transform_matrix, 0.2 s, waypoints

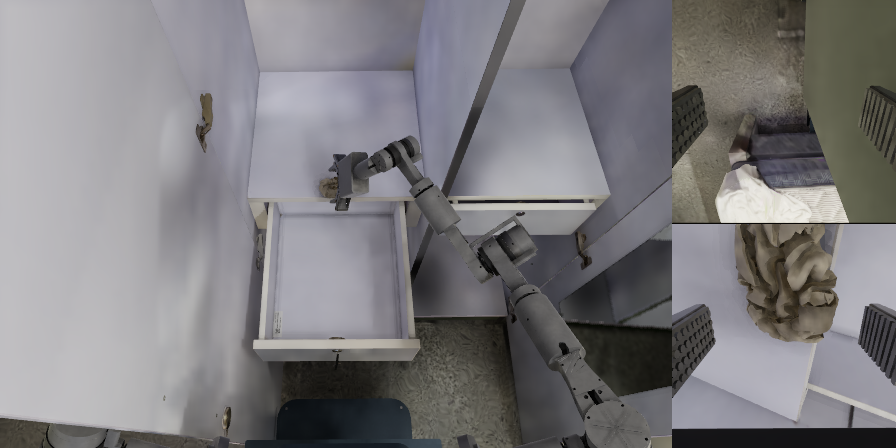R 676 20 46, 36 34 -87, -92 -3 -39, 80. L 376 421 14, 1 -2 -100, -4 -100 2, 81. Camera 11 -1 1111, 46 1 -89, 0 -100 -1
right matrix: 0.155 -0.921 0.357 0.676 -0.941 -0.028 0.337 0.020 -0.301 -0.388 -0.871 0.046; gripper: 0.080
left matrix: 0.999 -0.035 0.005 0.376 -0.035 -0.999 -0.020 0.421 0.006 0.019 -1.000 0.014; gripper: 0.081

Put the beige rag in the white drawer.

right matrix: 0.125 -0.925 0.358 0.685 -0.942 0.002 0.334 0.010 -0.310 -0.379 -0.872 0.040
left matrix: 0.999 -0.035 0.007 0.376 -0.035 -0.999 -0.021 0.420 0.007 0.020 -1.000 0.015
